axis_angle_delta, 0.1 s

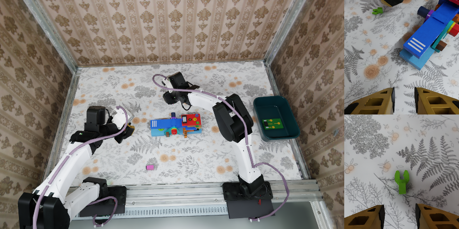R 475 8 61, 52 38 -76, 57 -82 -1, 32. L 261 179 150, 50 -56 -67, -74 -67 0, 21. Camera -138 -9 939, 49 1 -87, -3 -100 -2

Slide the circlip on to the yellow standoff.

right position: 0.3 -0.1 -1.4; rotation: 0.09 -0.20 0.98 1.0; gripper: 3.2
left position: 0.0 0.0 0.0; gripper: 2.0
